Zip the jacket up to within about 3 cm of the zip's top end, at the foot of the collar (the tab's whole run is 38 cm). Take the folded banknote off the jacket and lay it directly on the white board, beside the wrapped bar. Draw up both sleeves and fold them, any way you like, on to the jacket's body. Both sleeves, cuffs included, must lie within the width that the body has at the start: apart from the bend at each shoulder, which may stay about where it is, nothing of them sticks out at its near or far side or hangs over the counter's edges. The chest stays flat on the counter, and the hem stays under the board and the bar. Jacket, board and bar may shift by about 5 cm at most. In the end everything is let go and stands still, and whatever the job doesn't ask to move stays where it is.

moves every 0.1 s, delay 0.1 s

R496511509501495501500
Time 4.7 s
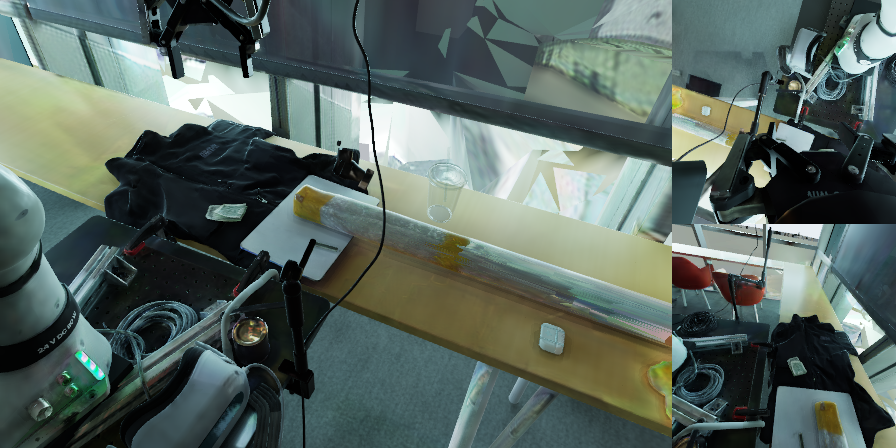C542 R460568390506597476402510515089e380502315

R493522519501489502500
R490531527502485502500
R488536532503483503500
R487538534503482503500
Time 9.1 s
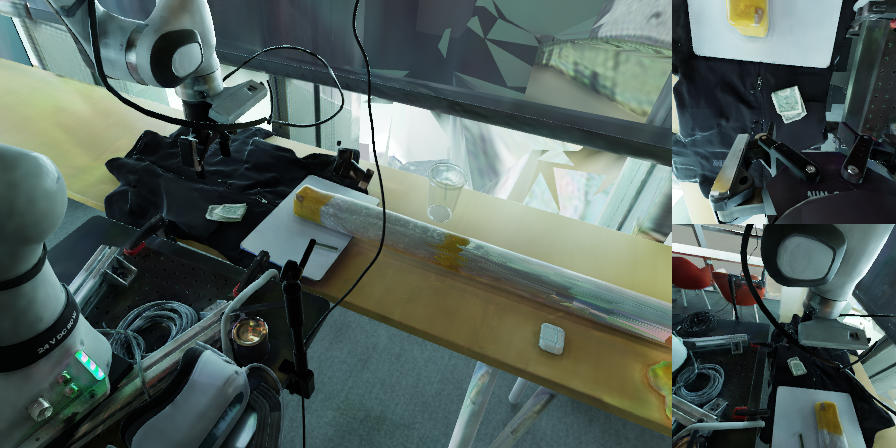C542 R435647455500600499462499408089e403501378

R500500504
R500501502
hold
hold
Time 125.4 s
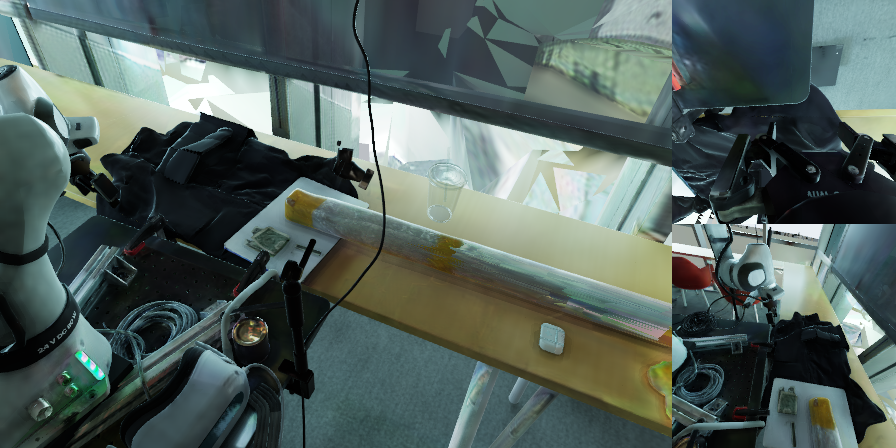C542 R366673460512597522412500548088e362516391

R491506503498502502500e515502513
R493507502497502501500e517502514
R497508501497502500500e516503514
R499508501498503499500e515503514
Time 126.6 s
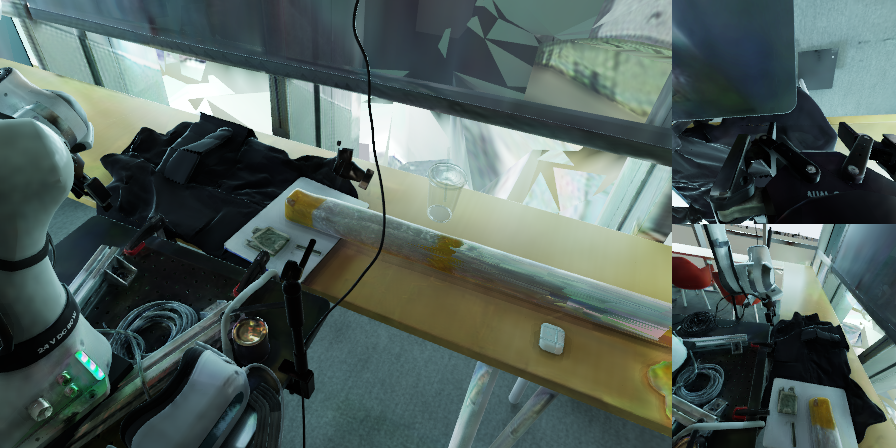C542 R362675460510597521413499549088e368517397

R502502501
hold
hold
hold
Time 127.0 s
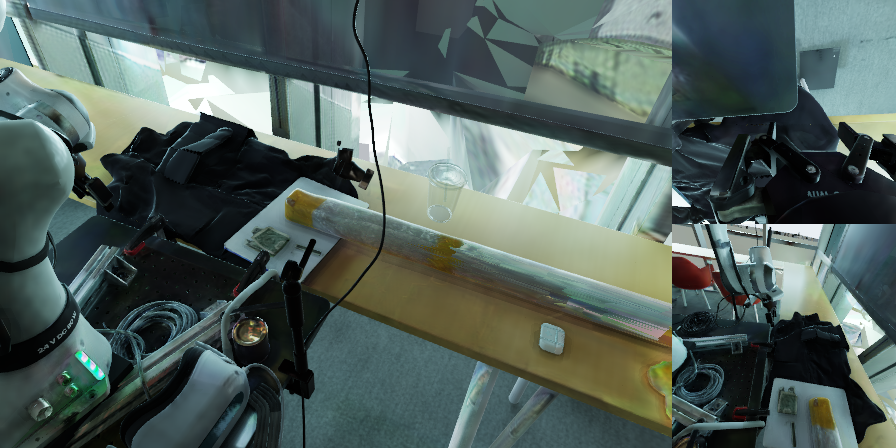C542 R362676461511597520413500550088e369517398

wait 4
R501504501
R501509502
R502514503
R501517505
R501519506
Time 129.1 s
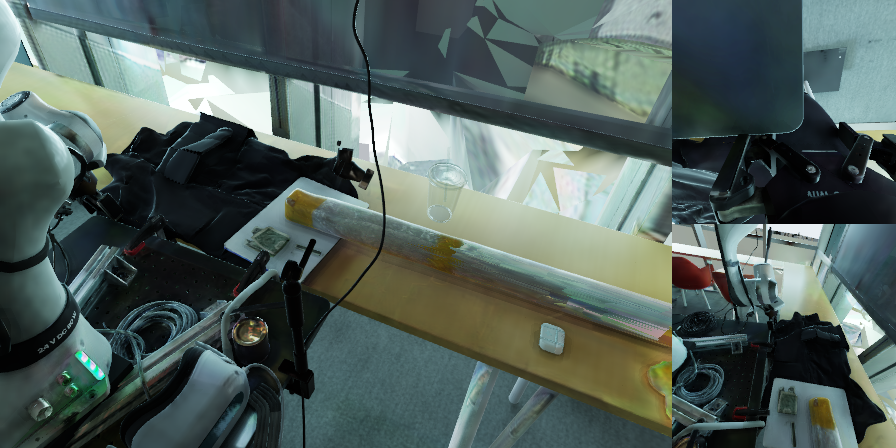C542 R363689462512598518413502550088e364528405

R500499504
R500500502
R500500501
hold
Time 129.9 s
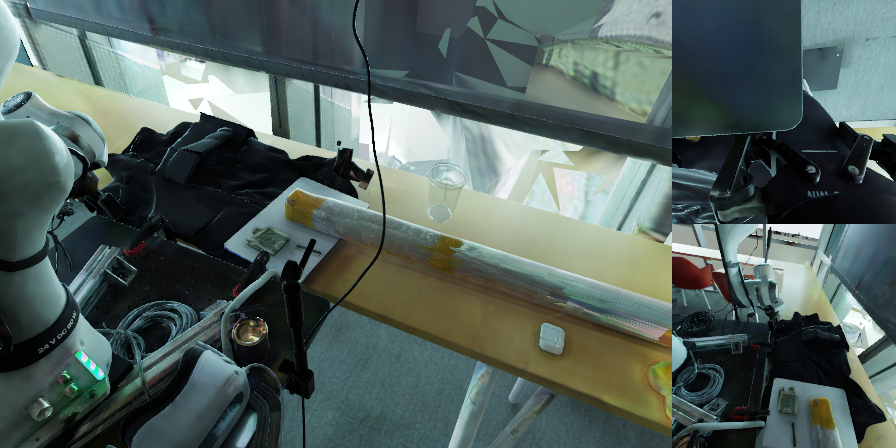C542 R363689463511597520413500550089e363529405

R501508501
R501511501
R500511501
R500509500
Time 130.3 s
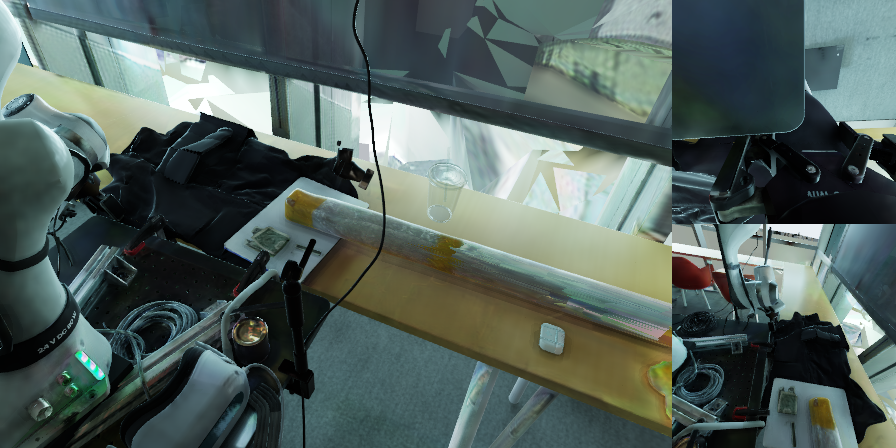C542 R364690464511597520413500550089e362530406

R499506500
R499503500
R498502499
R498501499
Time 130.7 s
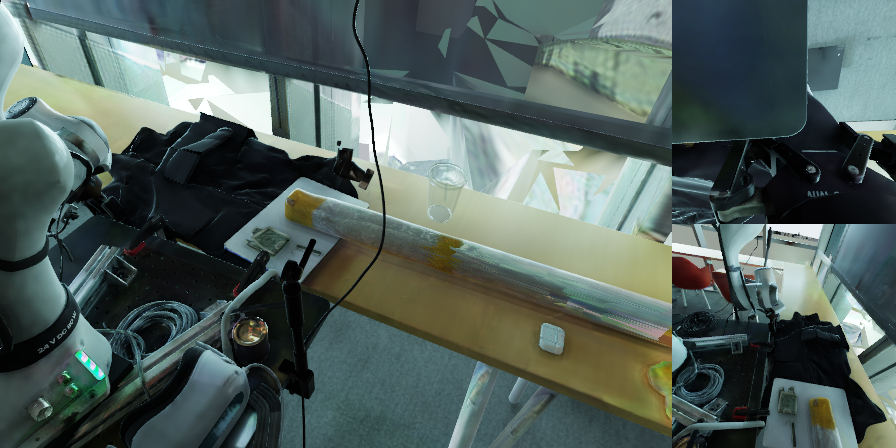C542 R364692464511597520413500550089e362532407

R498501499
R499501499
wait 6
R499501499499500500460
R499501499499500500460
R499501499499500500460
R499501499500500500460
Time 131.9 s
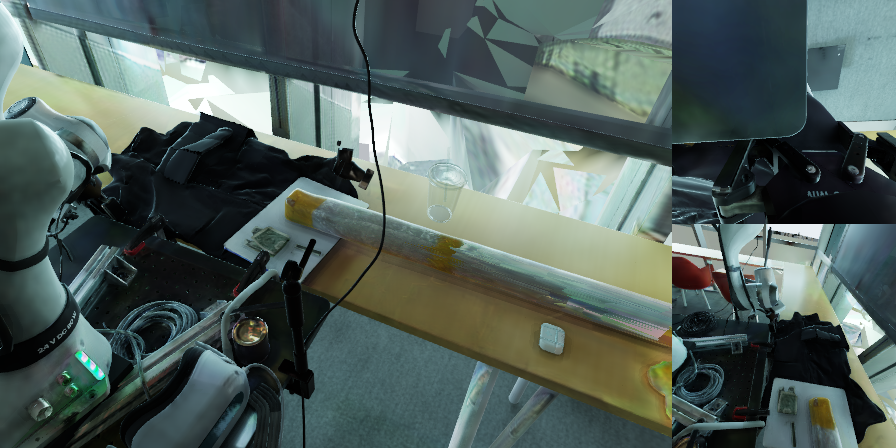C542 R364692464511597520413500550081e361532407

R499502500500500500460
R499502500500500500460
R499502500500500500460
R499502500
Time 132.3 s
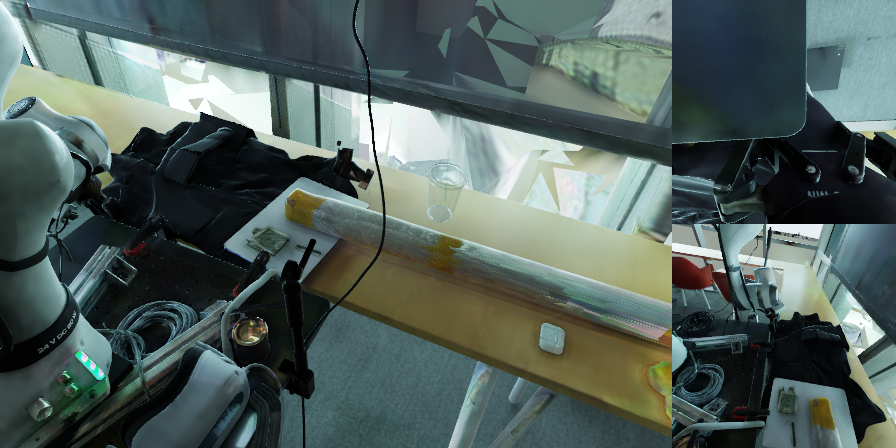C542 R364692464511597520413500550078e363531407

R499502500
R499502500
R499502500
R499502500
R499502500
R499502500
R499502500
R499502500
R499502500
R499502500
R499502500
R499502500
R499502500
R499502500
R499502500
R499502500
R500490501499500500490
R501478502
R502465505496500502490
R504453507494500504490
R507445512490499506490
R510449513492499505490
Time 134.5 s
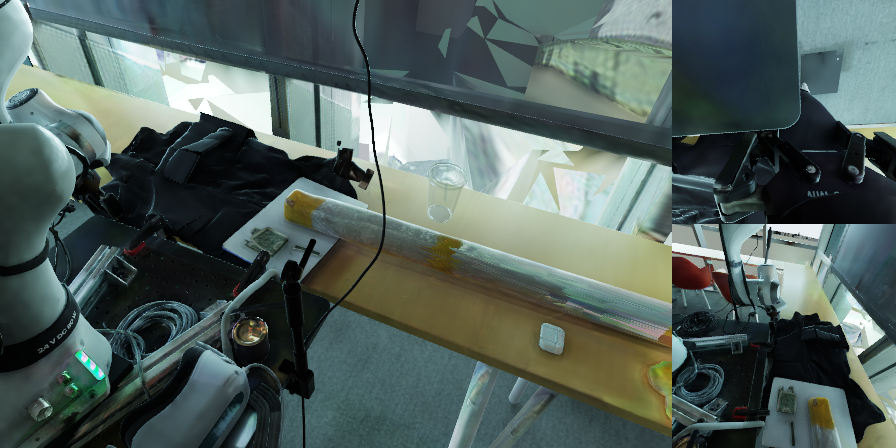C542 R363687464508599513414500551078e374526407

R513447515490498507490
R516451517486497508490
R518453520483497510490
R520458523481497511490
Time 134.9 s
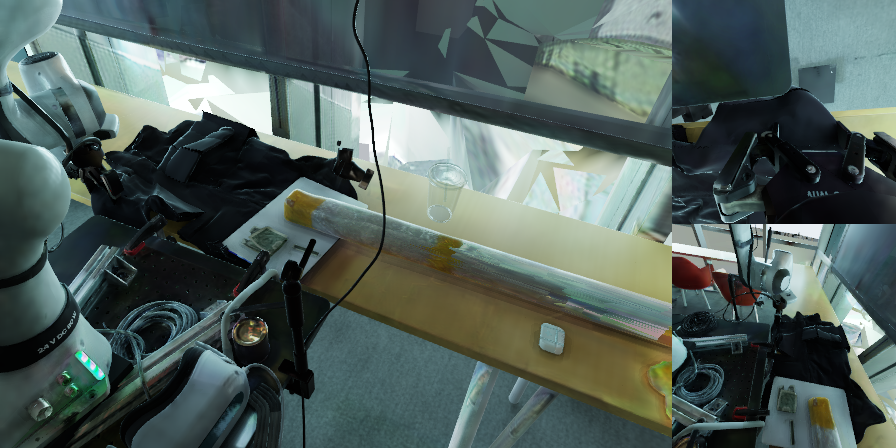C542 R364676467501600501415500552078e392520406

R521464525480497512490
R521471525479498512490
R520478524478498513490
R519484524478499513490
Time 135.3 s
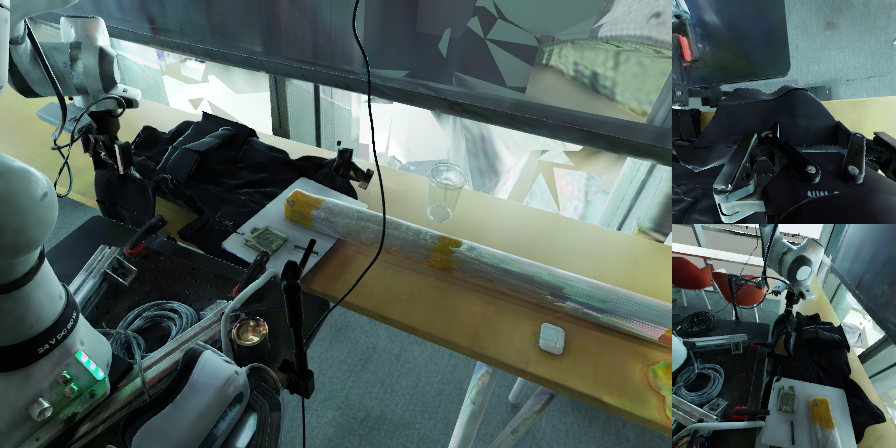C542 R369665474488597479414500552078e406521406

R519488525477499513490
R521491528477499513490
R522493531477500513490
R519497526483500510490
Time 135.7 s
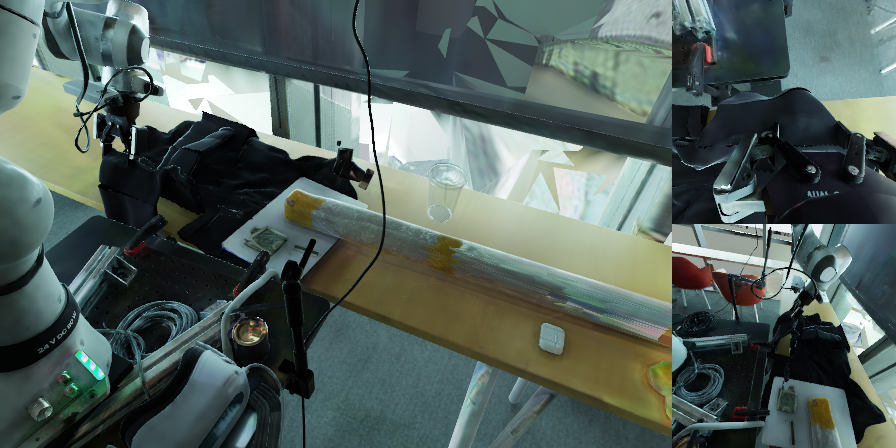C542 R372660480476588458414501551078e412531413

R519501526485500508490
R518504524487500507490
R517506523488500506490
R516507522489501505490
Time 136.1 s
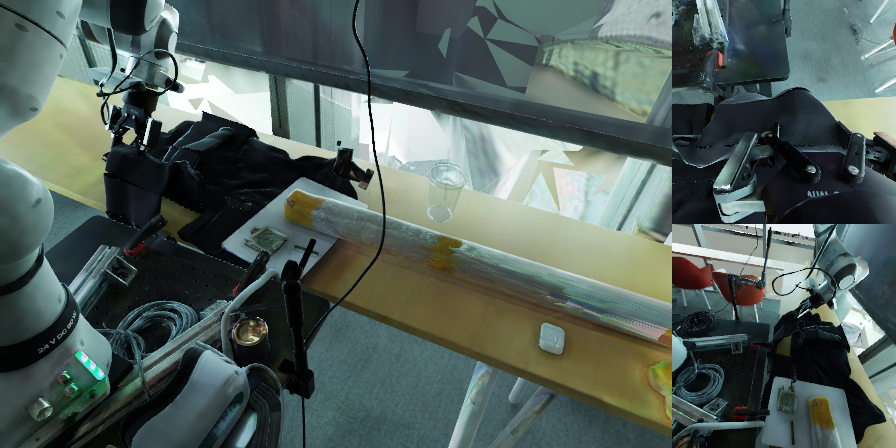C542 R375659485468578446414501551078e415544419

R515509520493501503490
R514511519495501501490
R513512518
R513513517498500499490
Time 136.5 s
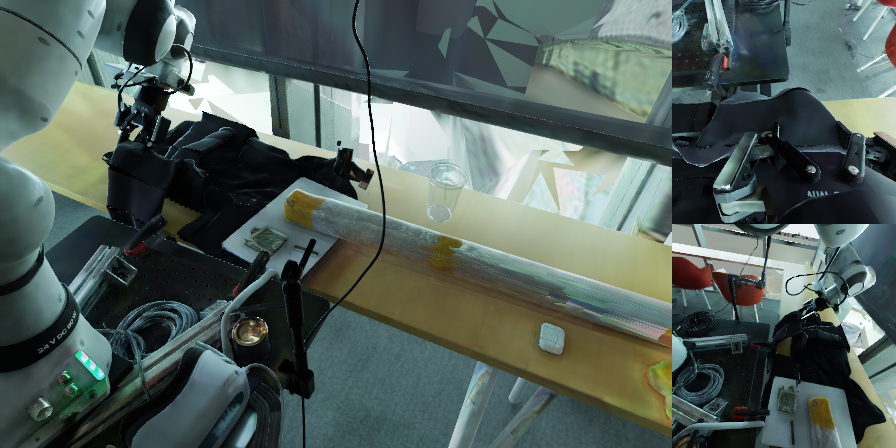C542 R377659488465572441414501551078e414554423

R513514516
R511513514
R510513512
R509512510
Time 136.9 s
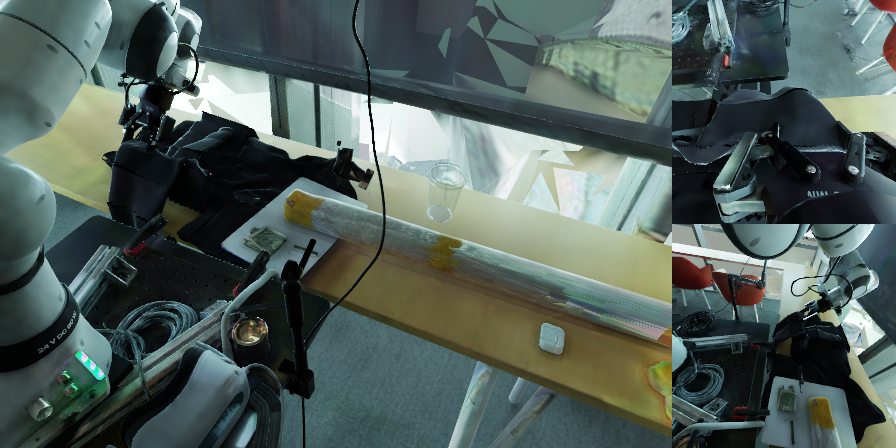C542 R378660490464571439414501551078e413559425

R509511508
R508511507
R508511506
R508510506
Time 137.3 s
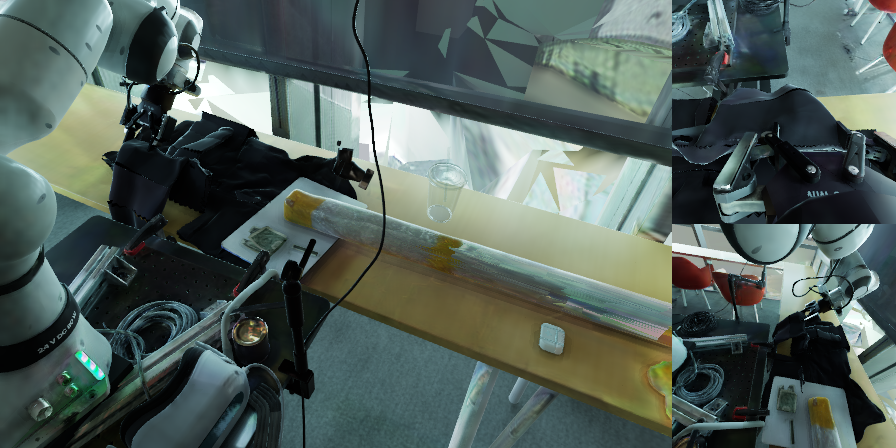C542 R378660491464571439414501551078e413561425

R508510506
R508510505
R507509504
R506509503
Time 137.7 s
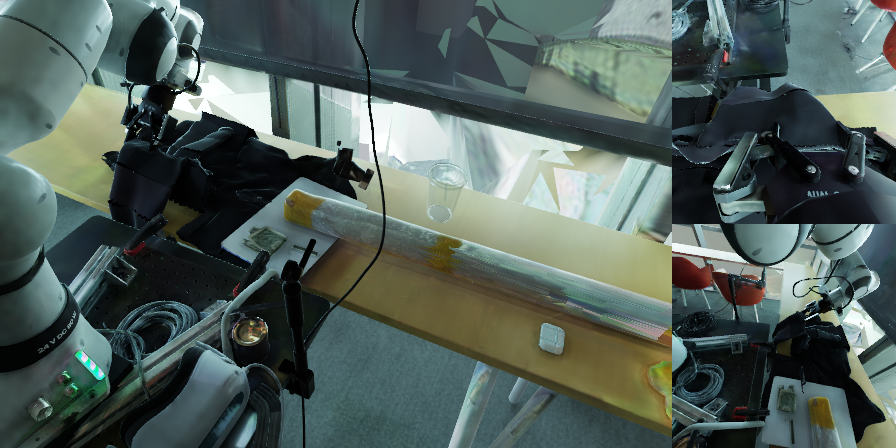C542 R378660491464571440414501551078e413561425

R506508503
R506508502
R506508502
R506508502
R506508502
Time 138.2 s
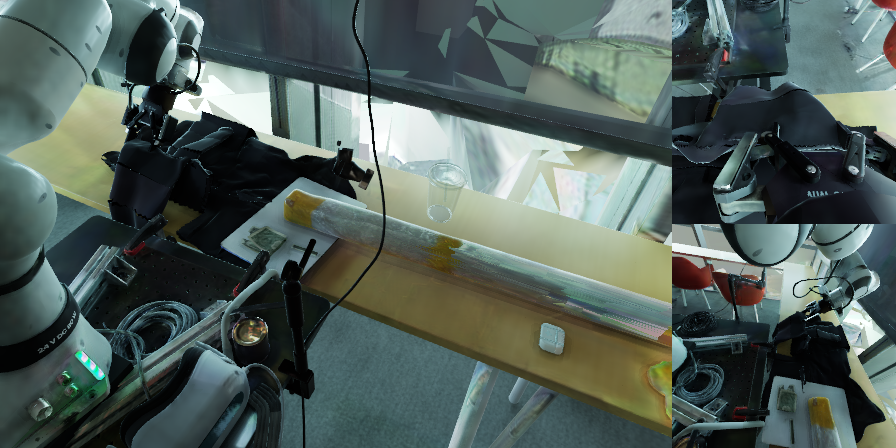C542 R379661492465572440414501551078e412562425

R505507501
R505507500
R505506500
R505506500
R505506500
R505506500
R505506499
R505506499
R505506499
R505506499
R505506499
R507507503
R508508506
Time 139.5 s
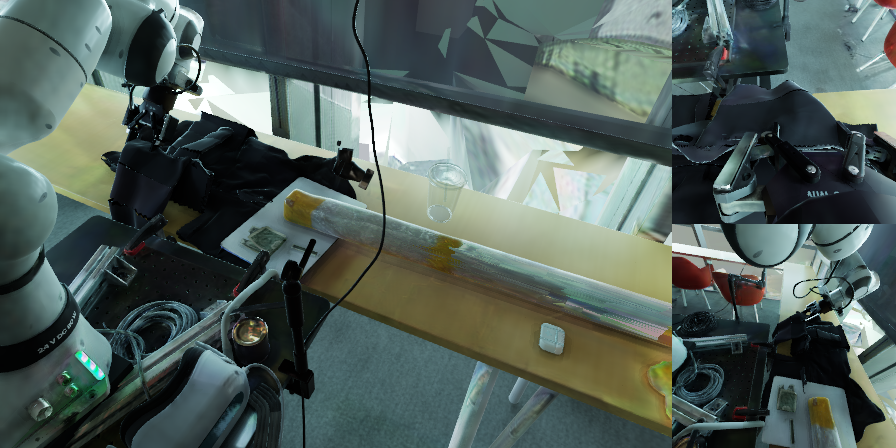C542 R379661492465572440414501551078e412563426

R510508508
R509507507
R510507508500499499490
R511508510
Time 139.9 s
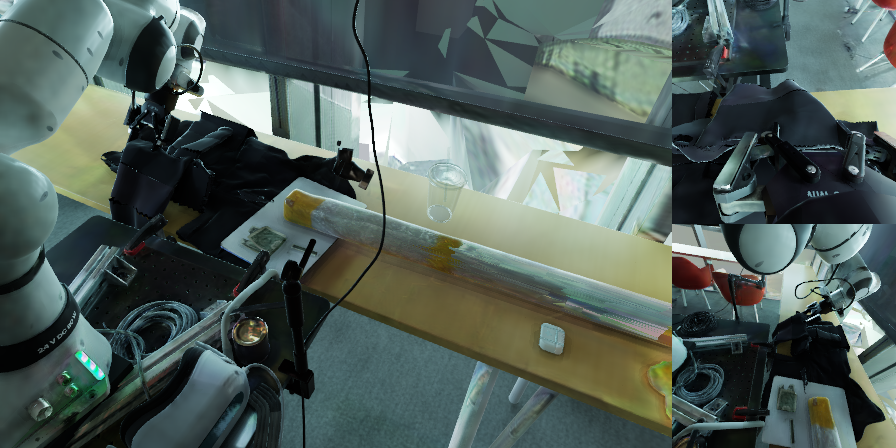C542 R379662493464571439414501551078e411566426

R512508512
R513508512
R512507511502499497490
R512506510502499497490
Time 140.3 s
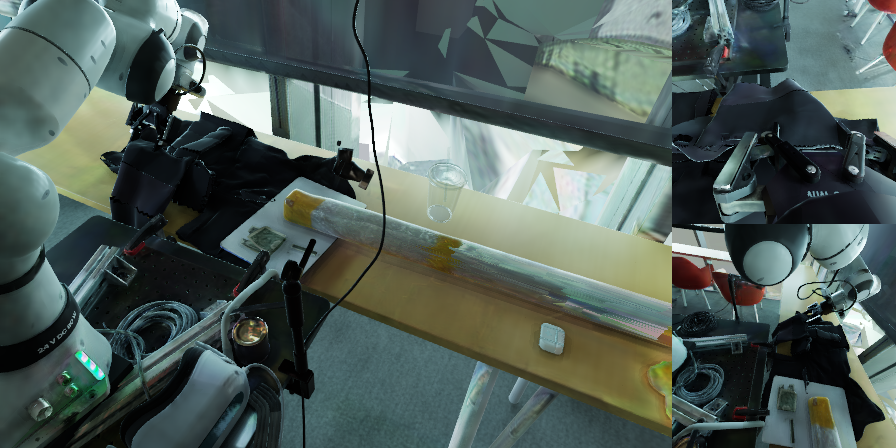C542 R380663494464570438414501551078e409571427

R511505508502499497490
R511504507503499497490
R511504507503499497490
R511504506503499497490
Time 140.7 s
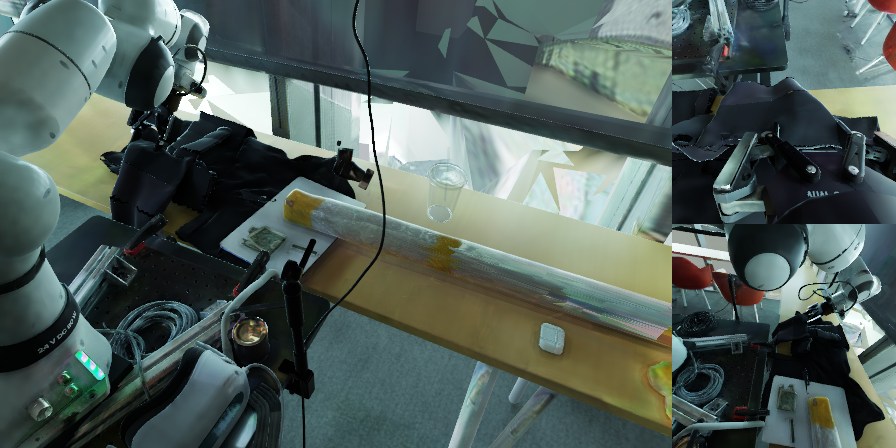C542 R380663495464570438414501551078e408573427

R511504506503499497490
R511503506503499497490
R510503506502499497490
R510502505502499497490
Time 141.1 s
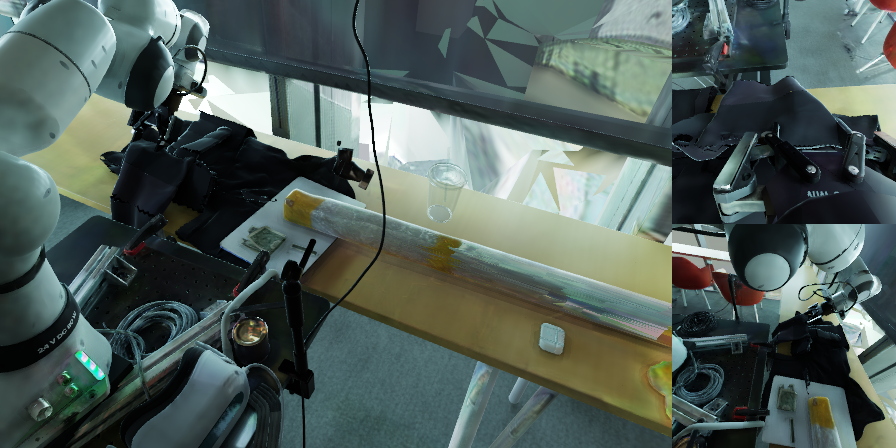C542 R381664496465571439414501551078e408573427

R509501503
R507500501
R506499500
R506498499
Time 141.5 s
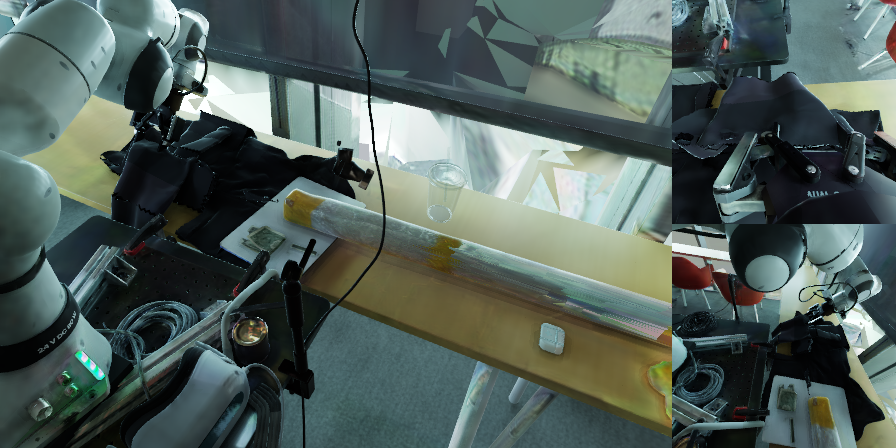C542 R381664497466572440414501550078e408574428

R505498498
R505498497
R504498497
R504498496
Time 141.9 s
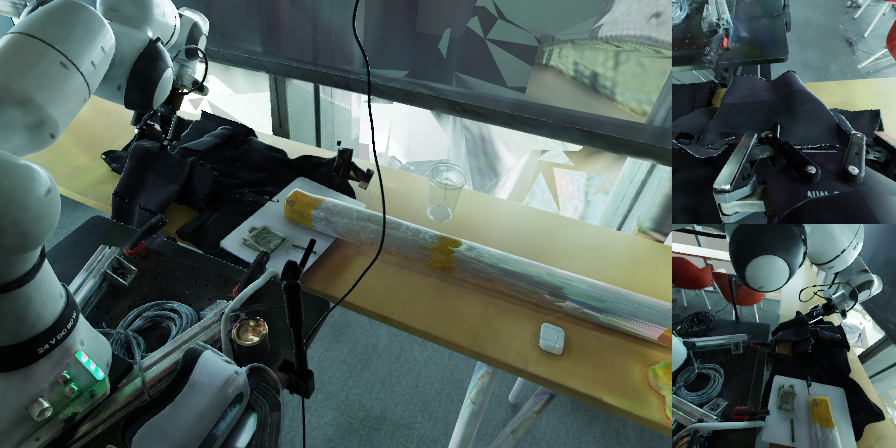C542 R382664498466573440414501551078e408574428

R504498496
R503498496
R503498496
R503498496
R506500499500499499490
R507501502501499499490
R509502504502499498490
R508502503
R507503503502499499490
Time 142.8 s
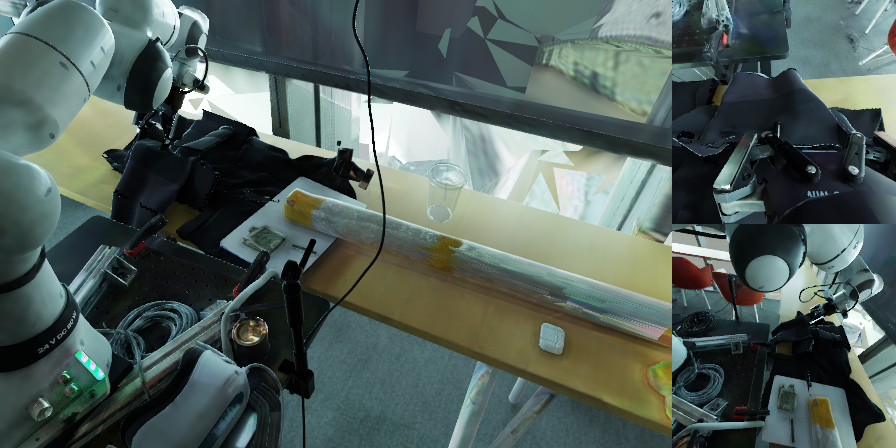C542 R383665499467574442414502551078e407574428

R507504503
R508505504502499499490
R508505505503499499490e501500500
R507504503
